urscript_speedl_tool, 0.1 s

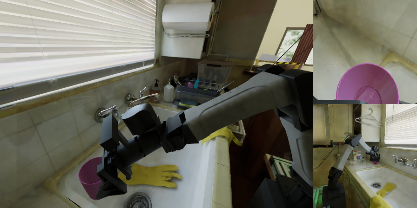R -128 342 212, -85 46 -27, -30 0 95, 67. Camera 600, 2 43 90, 100 -5 0

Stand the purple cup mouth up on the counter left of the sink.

speedl(in_tool([0.053, -0.055, 0.111, 0.27, 0.00, -0.13]), a=5)
rq_move(62)
